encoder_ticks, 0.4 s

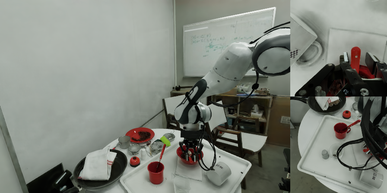R joints 0 58 -18 -94 42 134 26, 590 -137 92, -10 24 -97, 94 34 -1, 33. Camera 396 561 647, 55 -80 -24, -83 -55 -6
2051,2712,1840,983,2521,3574,2341,33

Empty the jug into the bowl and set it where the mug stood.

2054,2708,1839,977,2520,3579,2341,32
